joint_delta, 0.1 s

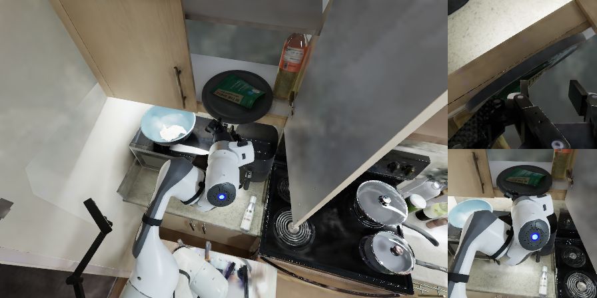R joints -23 -51 9 -130 46 140 -6, 466 -16 701, 92 14 -38, 8 85 52, 49. Camera -28 -106 1320, 53 10 -84, 19 -98 0

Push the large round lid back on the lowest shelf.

R583501465431543638278499
